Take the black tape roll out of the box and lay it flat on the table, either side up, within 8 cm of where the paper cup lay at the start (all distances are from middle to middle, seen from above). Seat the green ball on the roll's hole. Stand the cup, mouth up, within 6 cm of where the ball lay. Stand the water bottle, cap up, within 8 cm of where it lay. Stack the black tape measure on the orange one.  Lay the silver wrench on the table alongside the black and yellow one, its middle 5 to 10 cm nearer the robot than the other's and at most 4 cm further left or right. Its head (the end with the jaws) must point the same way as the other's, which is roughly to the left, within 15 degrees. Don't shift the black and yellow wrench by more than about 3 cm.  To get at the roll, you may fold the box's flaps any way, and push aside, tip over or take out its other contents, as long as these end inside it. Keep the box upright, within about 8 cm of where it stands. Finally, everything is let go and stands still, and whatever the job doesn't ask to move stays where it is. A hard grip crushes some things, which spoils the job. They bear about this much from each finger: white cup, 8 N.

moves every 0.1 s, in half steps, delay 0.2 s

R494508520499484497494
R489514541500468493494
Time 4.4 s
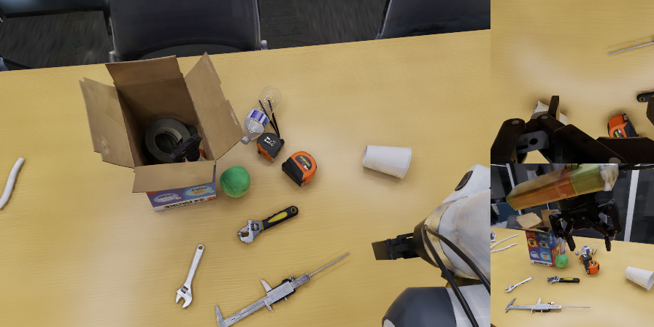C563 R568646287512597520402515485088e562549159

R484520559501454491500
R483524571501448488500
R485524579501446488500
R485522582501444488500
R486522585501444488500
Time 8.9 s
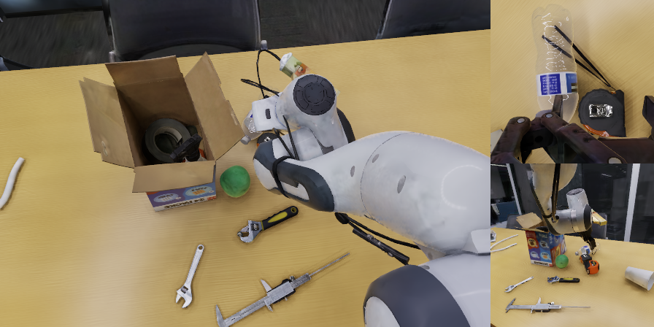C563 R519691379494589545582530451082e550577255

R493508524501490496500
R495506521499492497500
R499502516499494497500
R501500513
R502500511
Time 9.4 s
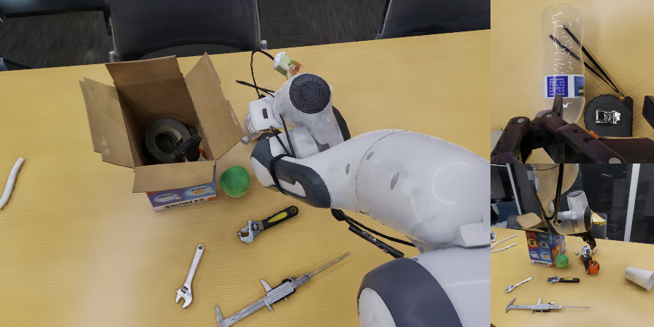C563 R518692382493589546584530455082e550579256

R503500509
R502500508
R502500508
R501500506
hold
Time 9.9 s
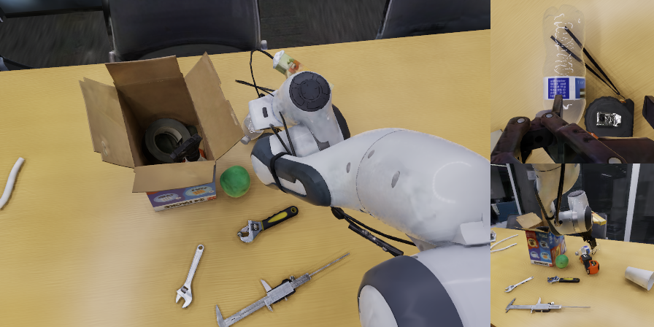C563 R518692383493589546585529456082e550580257

hold
hold
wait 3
R480516511
R458534522503500499500
R456536526
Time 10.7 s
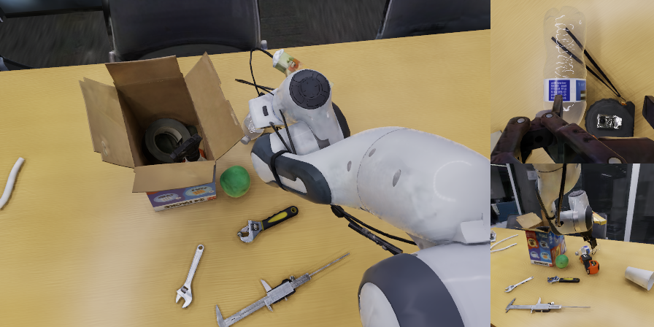C563 R518692383493589545585529456082e550581258

R444548532
R444550539506504499500
R455540537506504499500
R469542539506504499500
R481542538506506499500
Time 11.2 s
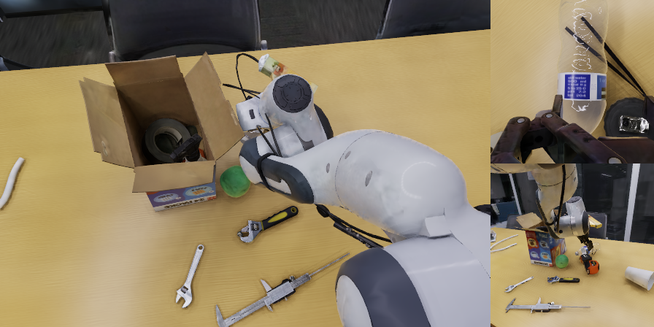C563 R508700387492589546586529459082e547589262

R493530532504506498500
R496530531504506498500
R495526528503506499500
R495524525503506499500
R494518520503506499500
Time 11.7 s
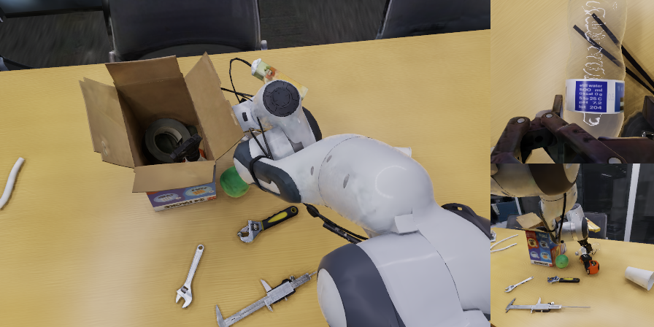C563 R506706391492588547586529459082e544597265

R493516517
R494516515
R494516515
R494516515
R494518515
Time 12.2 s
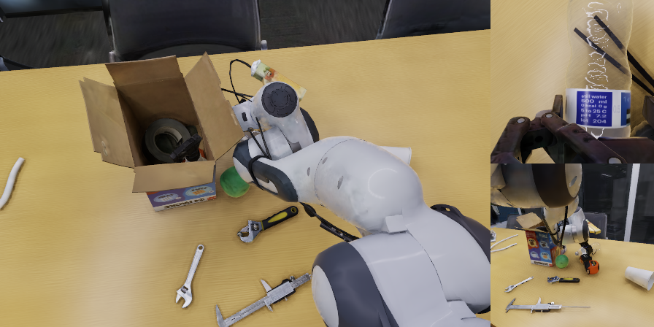C563 R506710394493588547586529459082e544602266

R494514513
R493510510
R493504507
R494500505
R494498505
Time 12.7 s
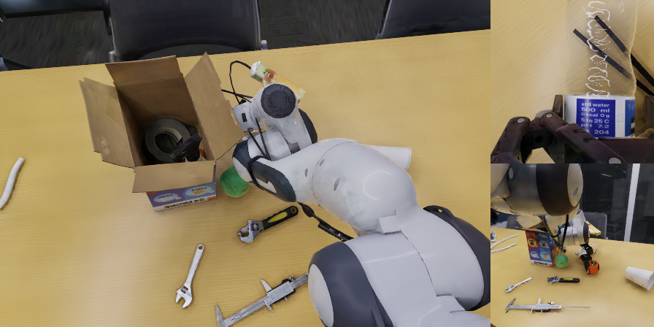C563 R506713395493588547586529459082e544605267

R493498503
R494500501
hold
hold
hold
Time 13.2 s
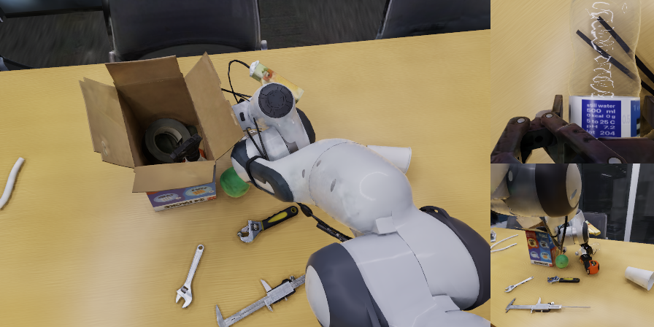C563 R505712396493588548586529458082e543606267

R503500502
hold
hold
hold
hold
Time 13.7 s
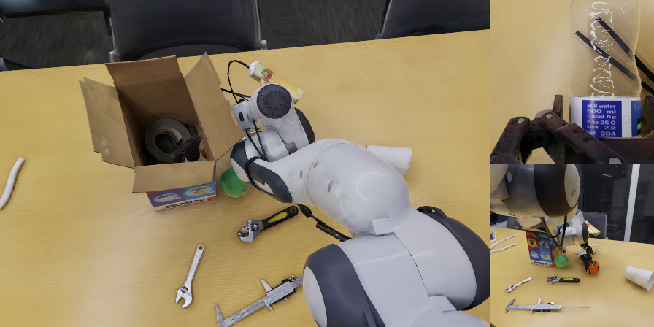C563 R505713396494588548585529457082e542606267

R500500500500500500460
R500500500500500500460
R500500500500500500460
R500500500500500500460
R501500498500500500460
R501502498500500500460
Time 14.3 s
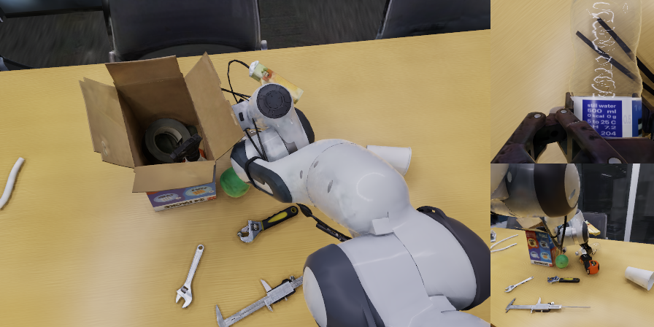C563 R505712396494587548585529457062e542606267

R501500498500500500460
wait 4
R525478502
R552454506
R574428509499500502490
R586408508498500503490
R562404498493504517490
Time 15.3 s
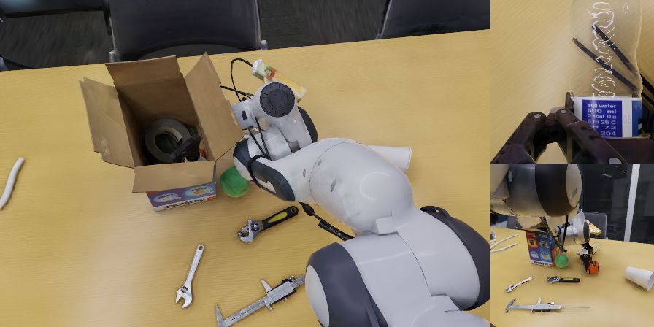C563 R510710398495587549584530456062e545605267

R531406487490510529490
R496422478487514540490
R474434475485516543490
R462448474484518545490
R460454477481518545490
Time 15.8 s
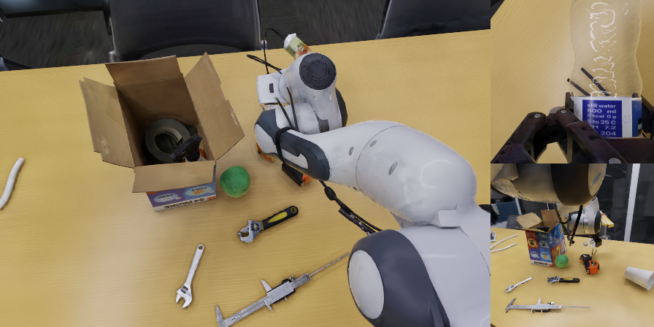C563 R519696402487587548575541447062e555599267

R462460481481518545490
R466462486478520546490
R467464492478522546490
R465466498476522546490
R463470504476522546490
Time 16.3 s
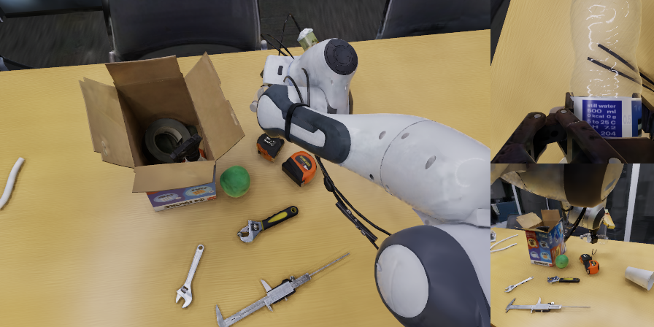C563 R513689400468585541551552431062e561597266

R463476509476522546490
R463480511476522546490
R462482513475522548490
R461482515475522548490
R463480516476522549490
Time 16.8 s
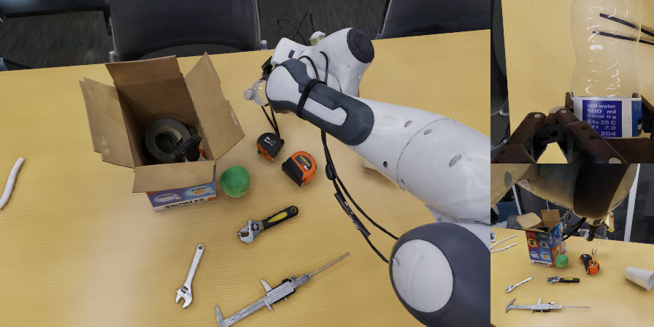C563 R508686399452581533525549417062e564600267

R462480517476522549490
R464478517476522549490
R464478517476520549490
R464476517476520549490
R464474517476522549490
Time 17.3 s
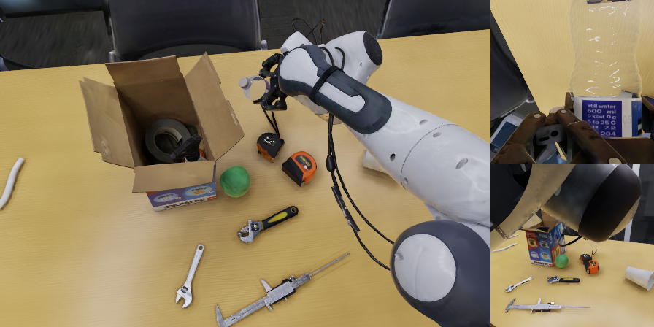C563 R502684400435571529500538407062e566608269

R466474518476522549490
R464474517475522548490
R467474516475522548490
R467474516477522547490
R469474517477522547490
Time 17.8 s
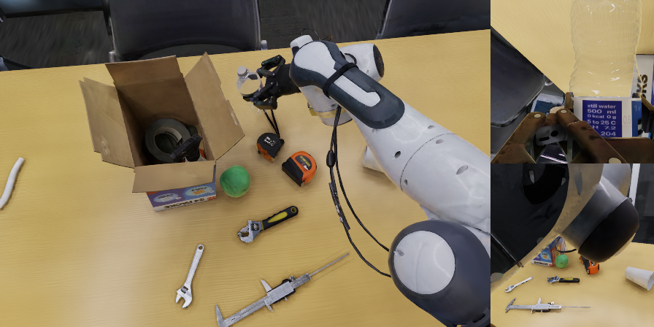C563 R497683402423558528480520404062e567614270

R475496515484516538490
R485512514489512527490
R489520512495508518490
R494518513498506513490
R494512513502504511490
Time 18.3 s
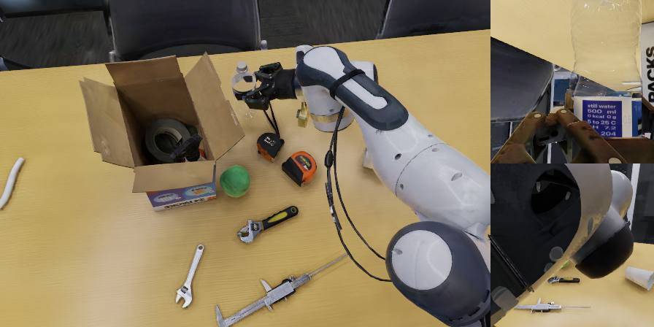C563 R492686402416544530467501406062e567621271

R494506513504502508490
R492502512505502506490
R490494510505500506490
R490494510507500505490
R490496510507500505490
